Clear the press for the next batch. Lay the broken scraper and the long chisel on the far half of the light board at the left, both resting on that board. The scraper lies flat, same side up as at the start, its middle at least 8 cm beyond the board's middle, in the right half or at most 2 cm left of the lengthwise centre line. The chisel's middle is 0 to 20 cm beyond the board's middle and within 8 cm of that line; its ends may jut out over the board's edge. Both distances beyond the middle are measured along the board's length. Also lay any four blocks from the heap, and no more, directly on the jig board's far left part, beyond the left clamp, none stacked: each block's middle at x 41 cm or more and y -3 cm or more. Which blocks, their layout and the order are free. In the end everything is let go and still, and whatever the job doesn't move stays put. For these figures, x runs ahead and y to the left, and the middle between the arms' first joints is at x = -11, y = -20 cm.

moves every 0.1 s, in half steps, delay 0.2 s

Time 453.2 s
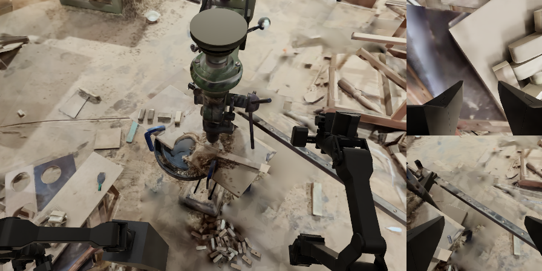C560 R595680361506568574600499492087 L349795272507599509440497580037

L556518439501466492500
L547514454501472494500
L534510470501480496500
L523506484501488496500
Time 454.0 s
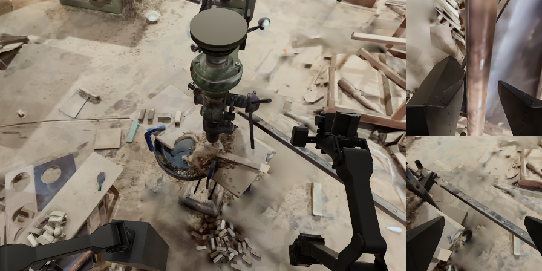C560 R595680361506568574600499492087 L361799260510599512421500561037

hold
L498508500500500500512
L500514500500500500512
L502516500500500500507
L502514500
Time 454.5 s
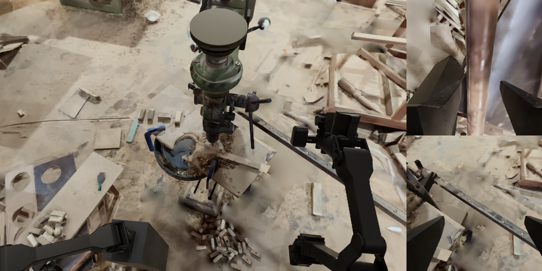C560 R595680361506568574600499492087 L361800260510599512421501561052

L500512500
L498510498
L498510498
L500510500
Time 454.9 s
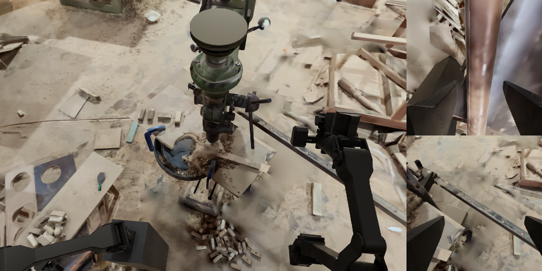C560 R595680361506568573600499492087 L361803260510599512421500561049

L500510500
L498510498
L500508498
L500508500
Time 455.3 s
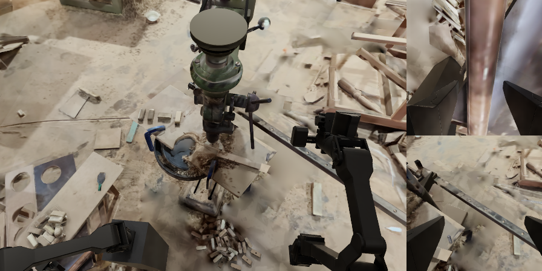C560 R595680361506568573600499492087 L361805260510599512421500561049

L500508500
L502510500
L502510500
L500510500
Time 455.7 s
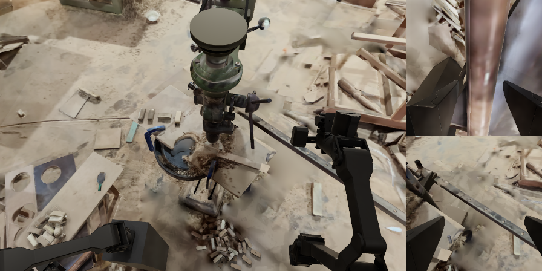C560 R595680361506568573600499492087 L361806260510599512421500561049

L498506498
hold
hold
hold
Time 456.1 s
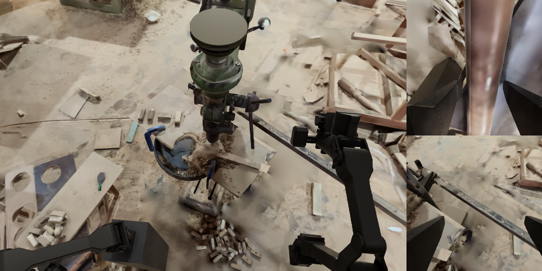C560 R595680361506568573600499492087 L361808259510599512421500561049

hold
L500500500500498500460
L500500500500498500460
L502500500500500500465
L500500500500500500476
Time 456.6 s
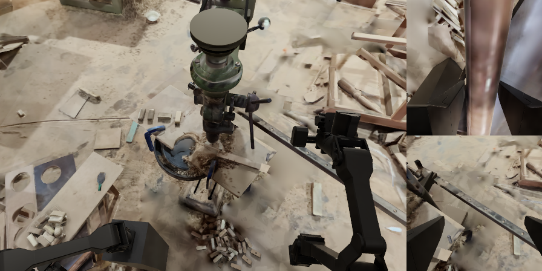C560 R595680361506568573600499492087 L361808259510599512421500561025

L502498500500498500476
L500498502500500500476
L500478500
L498454502
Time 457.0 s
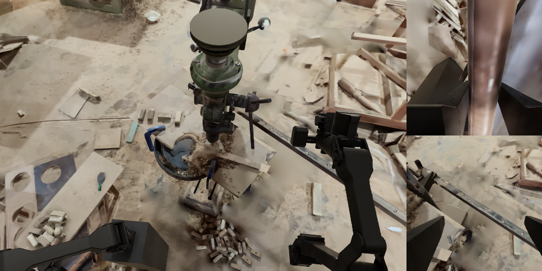C560 R595680361506568573600499492087 L362807259510599512421500561024

L498428500
L500414500
L504416523
L504424545502498500490
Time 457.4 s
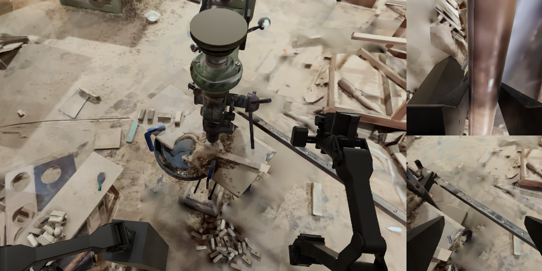C560 R595680361506568573600499492087 L361795259510599512421500561024

L506436568502496500490
L504442574
L504448574500496498490
L505452572502496498490
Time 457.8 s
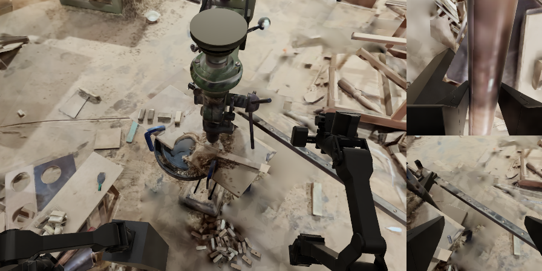C560 R595680361506568574600499492087 L362780273509599512420500560024

L503458562502494500490
L504462554
L503478529
L500494510
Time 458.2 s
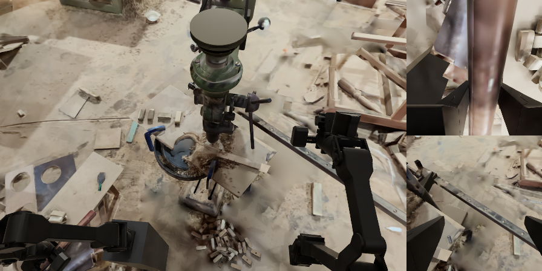C560 R595680361506568574600499492087 L362772284509599513418500557024

hold
hold
hold
hold
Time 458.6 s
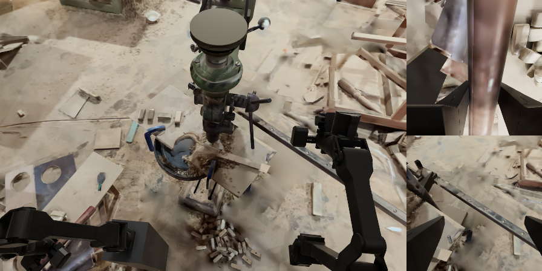C560 R595680361506568574600499492087 L362772285510599513418500557024

L495502507
L475504526
L456512551498502502490
L438520582500504502490
L430528613
L433536642500504500490
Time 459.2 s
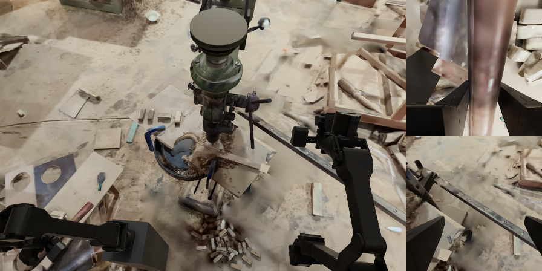C560 R595680361506568574600499492087 L355774294509599512419500559024

L448544667500506500490
L467548685502506500490
L490554695502506500490
L514554696502506500490
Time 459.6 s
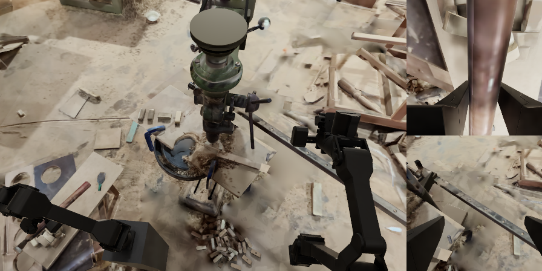C560 R595680361506568573600499492087 L344785330509599511422500563024

L537554682502506500490
L550550660502504498490
L555542632
L549532597502502498490
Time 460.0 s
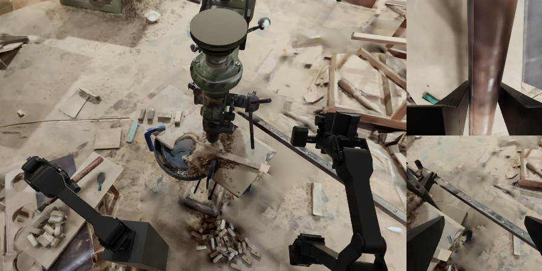C560 R595680361506568573600499492087 L350795362510599512425500566024

L530518556
L510508520
hold
hold
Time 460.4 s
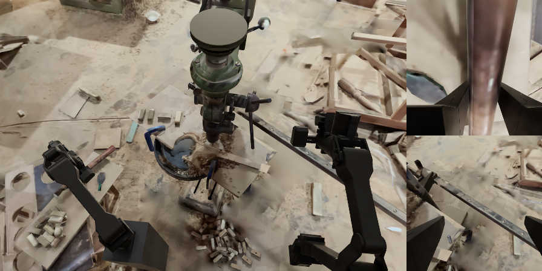C560 R595680361506568573600499492087 L357799375511599512425500567024

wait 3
L502504500
L502508500
L500510500
L498508502
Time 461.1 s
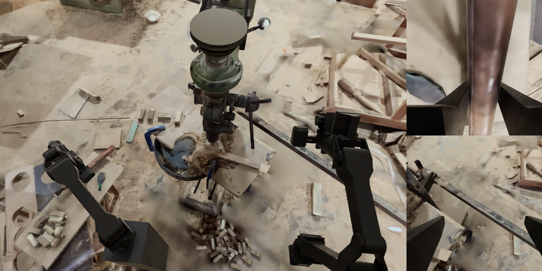C560 R595680361506568573600499492087 L357800374510599512425500566024

L496508501
L500508502
L500508502
L496508499
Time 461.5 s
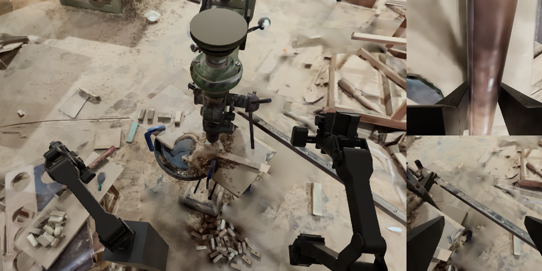C560 R595680361506568573600499492087 L357802374511599512425500566024

L498508502
L500508502
L498508502
L498506500
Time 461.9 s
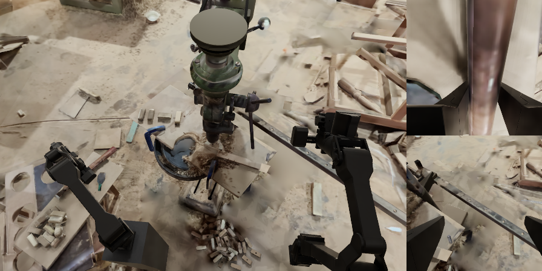C560 R595680361506568573600499492087 L357804375510599512425500566024

hold
hold
L500500500
L500500500
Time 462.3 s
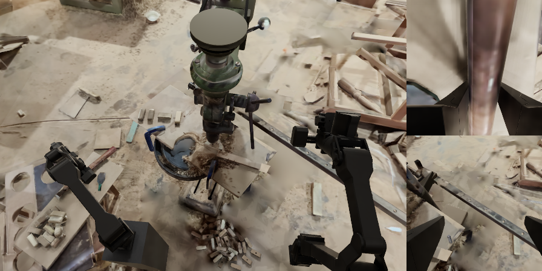C560 R595680361506568573600499492087 L357804375510599512425500566024

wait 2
L500500500500500500526
L500500500500500500526
L500500500500500500524
hold
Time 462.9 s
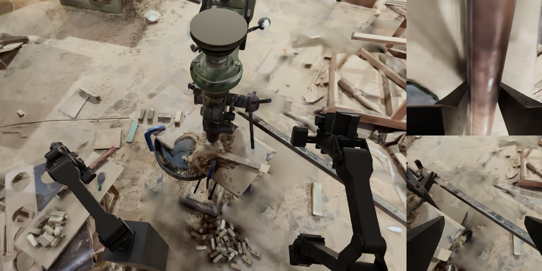C560 R595680361506568573600499492087 L356804375510599512425499566045

L502482498
L500462500
L502438500
L500424498
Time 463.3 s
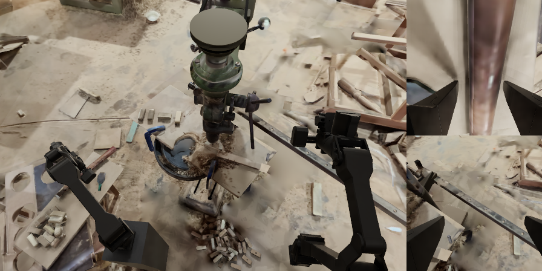C560 R595680361506568573600499492087 L357801375510599512425500566049

L500420498
L500422498
L502438498
L500448498
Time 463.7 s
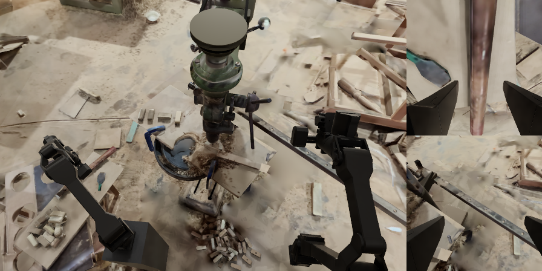C560 R595680361506568573600499492087 L357785375510599512425500566049

L502472500
L500490498
hold
hold
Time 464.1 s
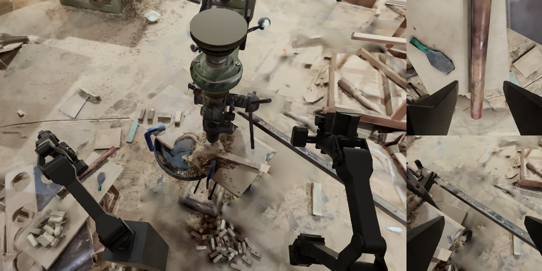C560 R595680361506568573600499492087 L357779375510599512425500566049

hold
hold
hold
hold
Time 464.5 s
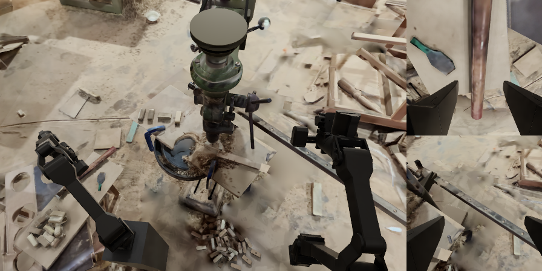C560 R595680361506568573600499492087 L357779375510599512425500566049

hold
hold
hold
hold
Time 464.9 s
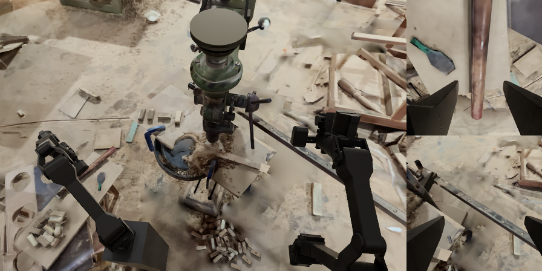C560 R595680361506568573600499492087 L357779375510599512425500566049

hold
hold
hold
hold
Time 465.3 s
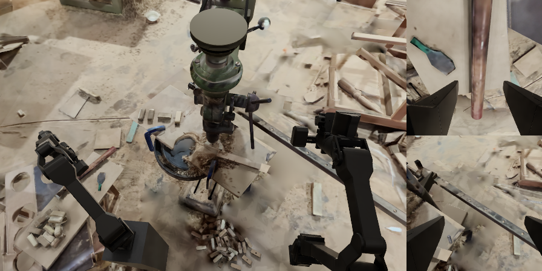C560 R595680361506568573600499492087 L357779375510599512425500566049

done
